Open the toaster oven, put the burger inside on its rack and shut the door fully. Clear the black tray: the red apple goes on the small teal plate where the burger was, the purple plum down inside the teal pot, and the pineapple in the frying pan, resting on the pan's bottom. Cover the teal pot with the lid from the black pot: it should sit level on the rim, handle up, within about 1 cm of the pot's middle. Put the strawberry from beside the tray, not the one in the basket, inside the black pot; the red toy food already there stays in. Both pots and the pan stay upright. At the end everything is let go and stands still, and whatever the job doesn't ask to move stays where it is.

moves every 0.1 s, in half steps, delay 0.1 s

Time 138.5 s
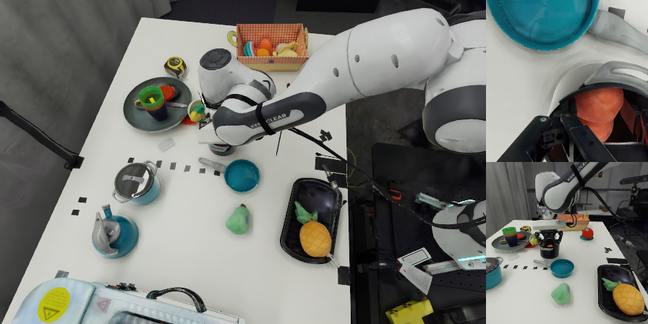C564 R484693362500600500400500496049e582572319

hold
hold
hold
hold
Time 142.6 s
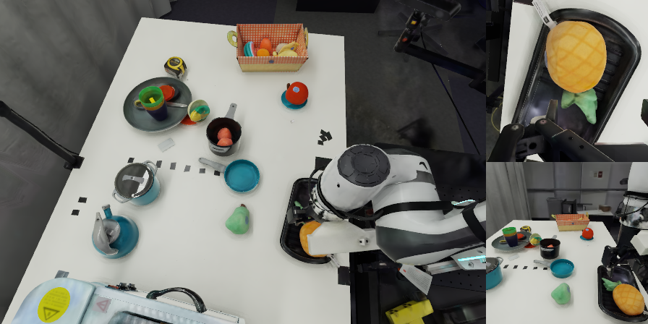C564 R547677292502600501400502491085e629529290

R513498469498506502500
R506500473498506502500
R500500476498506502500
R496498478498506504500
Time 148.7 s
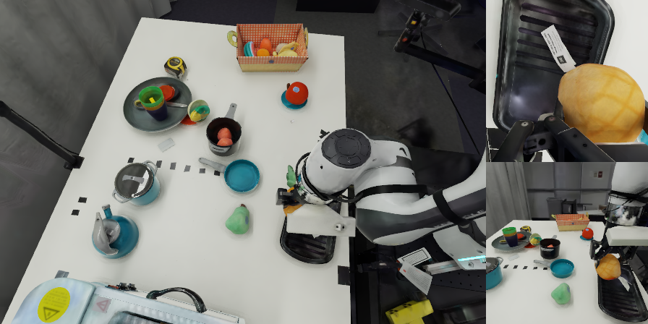C564 R535678306498600503400498508073e620532295

R407516560494526495490
R407516560494524495490
R407516560494524495490
R407516560492526497490
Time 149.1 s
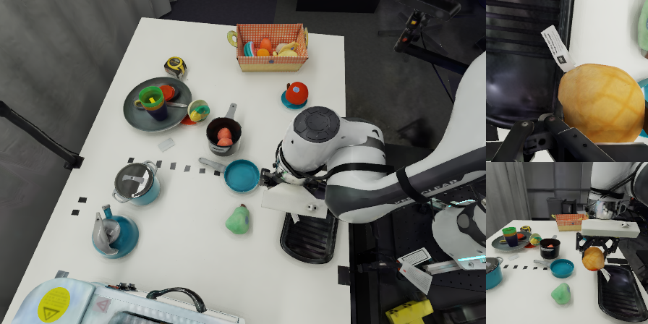C564 R525677317499600503402498520073e614535298

R409516560492526497490
R407518560492524497490
R411518558494524495490
R414520551494522497490
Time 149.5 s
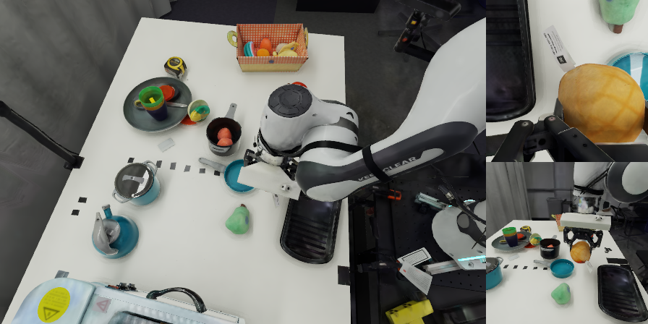C564 R515676327499600503405498532073e608539302

R425520536492518497490
R436528527492514497490
R445532519492512497490
R451534514492510497490
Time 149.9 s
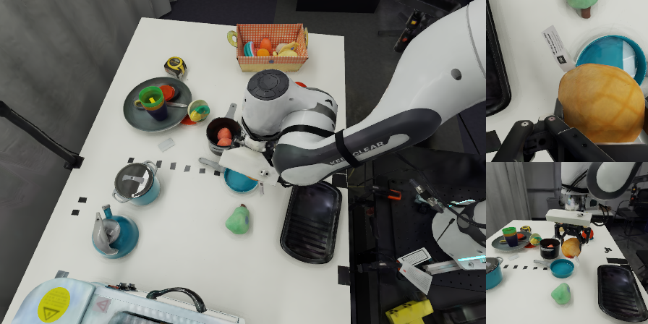C564 R508676334499600503408498539073e602543304

R457534510492508497490
R460534507492508497490
R464532505492508497490
R466530505492506497490
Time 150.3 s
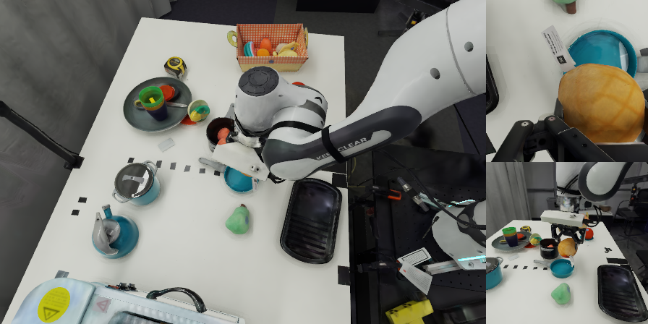C564 R505678337499600503409498542073e599546305

R466530503492506497490
R466528503492506497490
R470526499492504497490
R475526494492504497490
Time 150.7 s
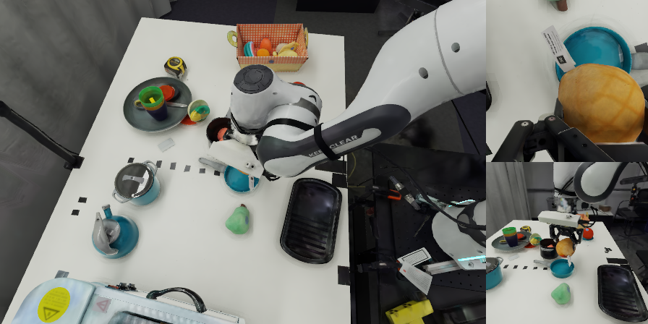C564 R503679339499600503410498544073e598547306

R479524490492502497490
R481522490494502497490
R481522490494502497490
R481522490494502497490
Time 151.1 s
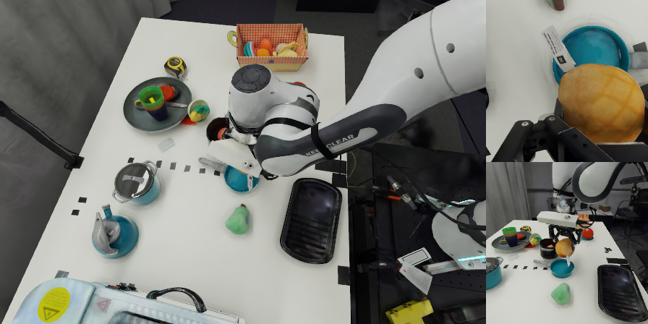C564 R502679339500600503411499545073e596548307

R479520490494500499490
R481514492
R487508493
R494500495
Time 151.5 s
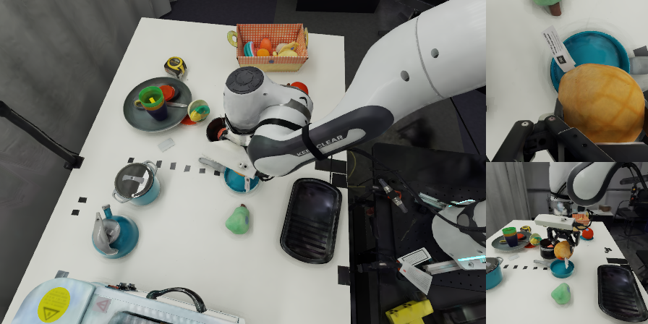C564 R500683338501600500411501546073e594550307

R500494496
R504492498
R506492499
R506494499
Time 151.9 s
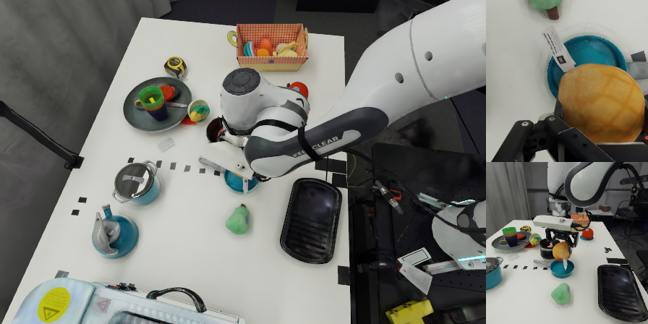C564 R499683338501600500411501545073e593551307

R508494499
R508494499
R508494499
R508494499
R508496499
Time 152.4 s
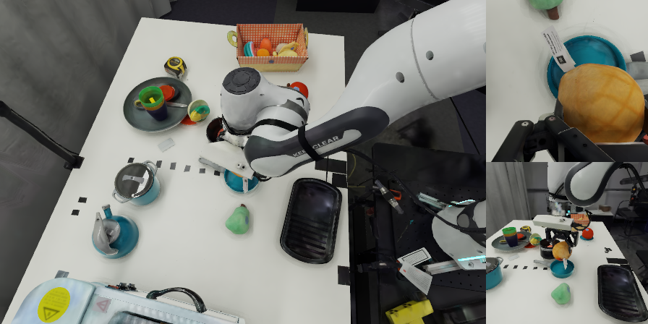C564 R499682338501600500410501545073e594551307

R508500499
R506502499
R504502500
hold
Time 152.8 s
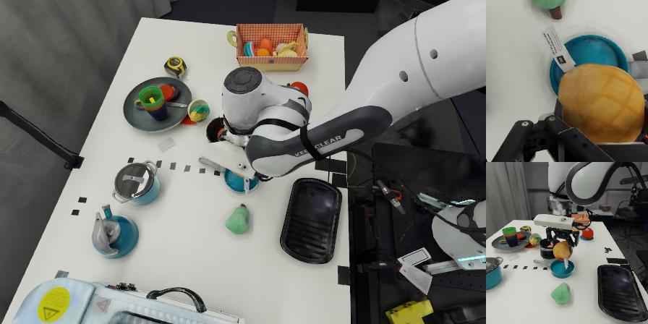C564 R500682338501600500410501545073e594550307

hold
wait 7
R491526491
R486554479
R488572477
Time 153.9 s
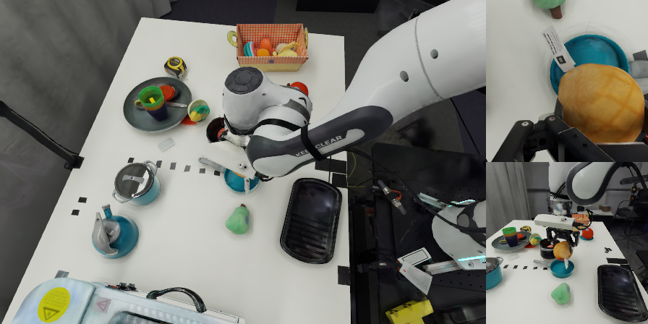C564 R500682338500600500410500544073e594551307

R486586479
R489590487
R487588493
R488564495
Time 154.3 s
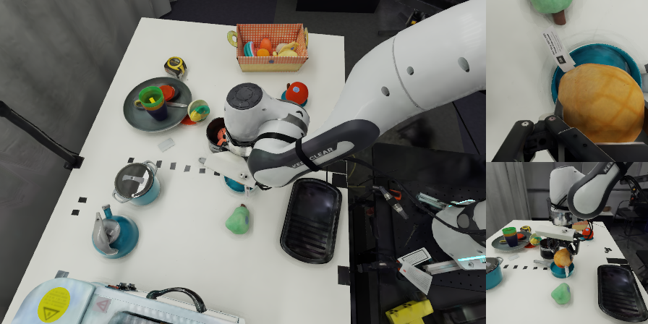C564 R500693335500600500410501544073e590555308

R484540497
R482520498
R480510498
R482508498
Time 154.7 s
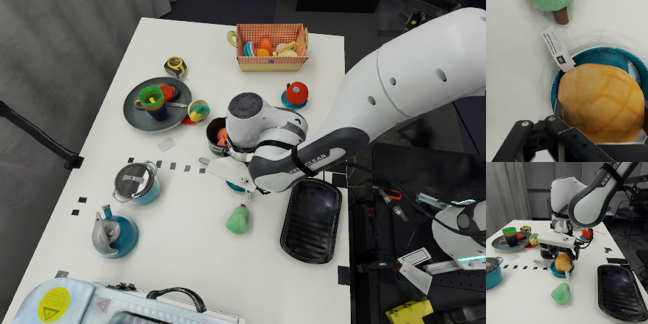C564 R501697335500600500410500544073e588557308

R484510497
R486512497500504498515
R490512497500504498515
R496510498500502498515
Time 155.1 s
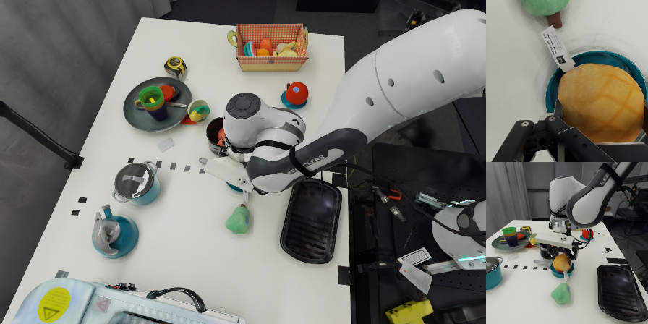C564 R498697335500600500411500545077e587558308

R500506502500500498510
R504500502
R506496503
R506496503
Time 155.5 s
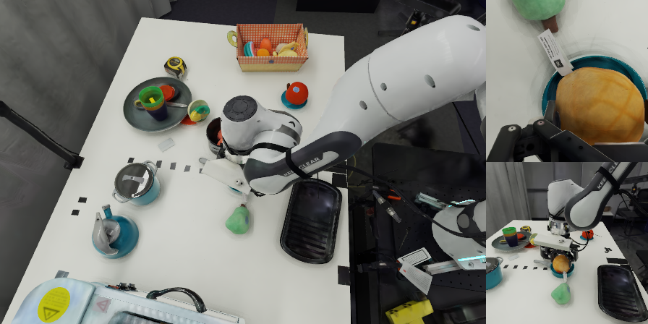C564 R498699335500600500411500545088e586559308

R504496502
R504496500
R504496500
R504496500
R506450498
R508404497
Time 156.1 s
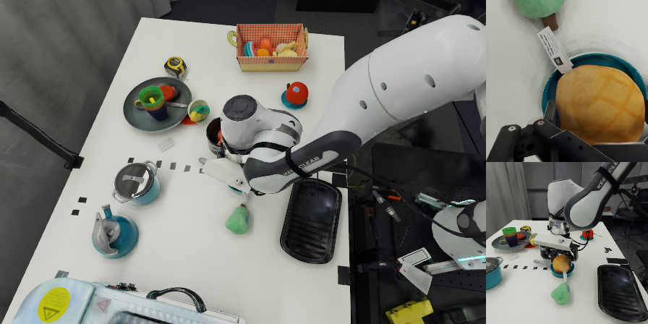C564 R498698335501600500411501545088e588558308

R522364494
R537342489
R559340483
R574348478
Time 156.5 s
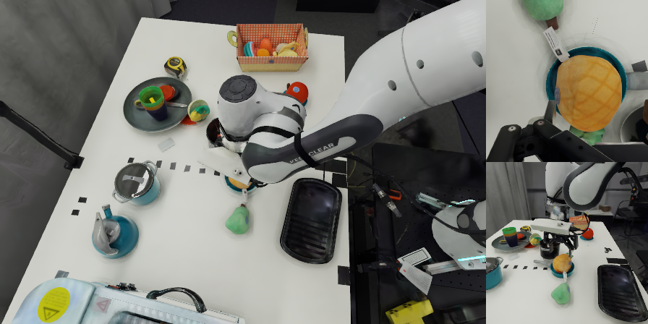C564 R499678335501600500411501545088e595550306

R567398480
R549444484
R533484489
R520508494
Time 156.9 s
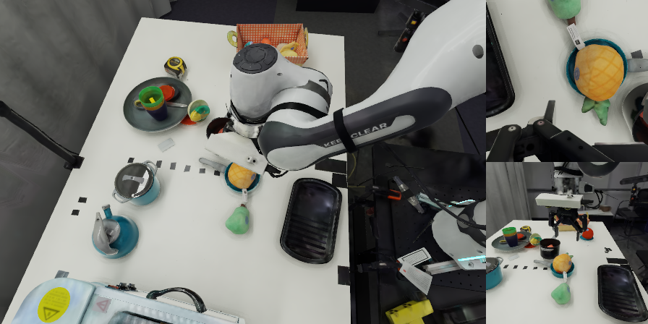C564 R505664333500600500411501545088e605541303

R512514497
R506510499
R500506502
R496502502
